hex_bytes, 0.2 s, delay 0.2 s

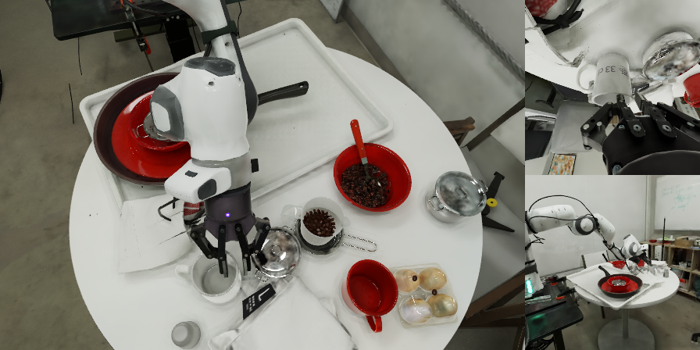R -44 594 123, 6 77 -64, 99 1 11, 30. Camera 688, 1 89 46, 100 -1 0

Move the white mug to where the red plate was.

7F77FC7F27EC7FF809A85
